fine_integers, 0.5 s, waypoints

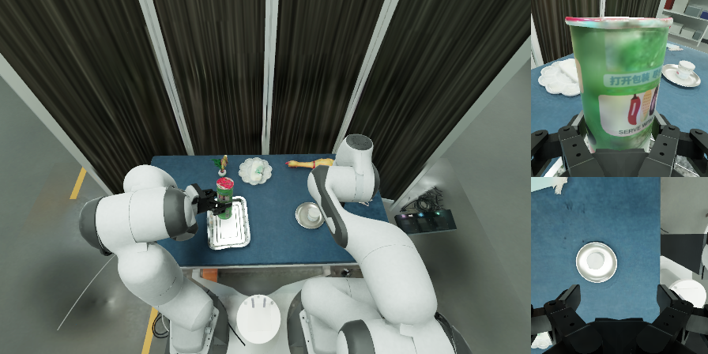R 338 -257 316, 4 -1 -100, -100 1 -4, 85. L 434 163 133, 49 -75 -45, -79 -60 13, 66. Camera -167 -4 1185, 57 -1 -82, 2 -100 2
33844,-25706,31558,-21917,22249,-525,8491,43372,16316,13298,20766,-9348,11882,6567

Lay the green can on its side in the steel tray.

33843,-25706,31558,-21918,22250,-524,8491,42321,15124,12975,24238,-7203,8887,2553
